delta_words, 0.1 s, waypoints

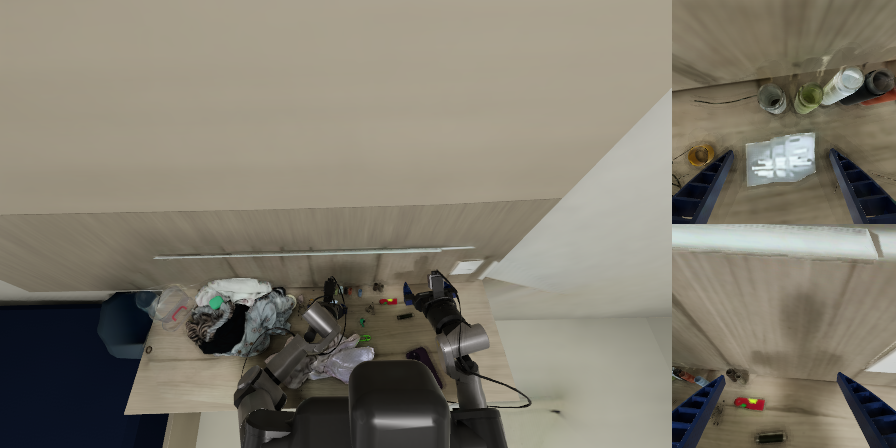R 268 1108 399, -13 59 80, 99 1 15, 102. L -51 1347 398, 5 88 47, 100 0 -9, 87. Camera 1360, -2 87 49, 100 2 0

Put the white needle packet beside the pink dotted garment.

L right 3 down 1 tipaway 0 close 1
